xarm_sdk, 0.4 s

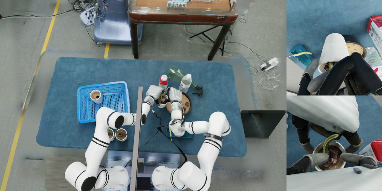R 470 -139 178, 18 65 -74, 97 -26 0, 24, tips -5 100 115, -19 116 147, -21 81 87, -36 80 73, -52 81 66. L 464 -115 154, -13 -48 -87, 96 -26 0, 71, tips 5 80 136, 16 141 148, 23 71 93, 31 80 72, 46 87 62. Camera 16 -29 1314, 38 2 -93, 1 -100 -2
right.set_servo_cartesian([470.1, -139.3, 177.5, 179.7, -42.2, 75.1])
right.set_gripper_position(211)
right.move_thumb(-5.0, 99.5, 115.2)
right.move_index(-19.0, 116.3, 146.6)
right.move_middle(-20.7, 80.5, 86.9)
right.move_ring(-36.1, 80.0, 72.8)
right.move_little(-52.4, 80.6, 66.3)
left.set_servo_cartesian([464.1, -114.7, 154.4, -179.8, 29.8, 74.9])
left.set_gripper_position(633)
left.move_thumb(4.5, 79.6, 135.8)
left.move_index(16.4, 140.7, 148.3)
left.move_middle(22.9, 70.6, 92.6)
left.move_ring(30.7, 80.4, 72.1)
left.move_little(46.3, 87.4, 62.0)

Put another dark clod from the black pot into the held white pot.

right.set_servo_cartesian([467.3, -148.9, 181.6, 179.8, -42.1, 74.9])
right.set_gripper_position(273)
right.move_thumb(-4.9, 99.7, 114.7)
right.move_index(-18.9, 115.6, 146.4)
right.move_little(-52.3, 80.6, 66.2)
left.set_servo_cartesian([464.2, -114.6, 154.4, -179.8, 29.8, 74.8])
left.set_gripper_position(400)
left.move_thumb(4.6, 78.8, 136.4)
left.move_index(16.5, 139.9, 148.3)
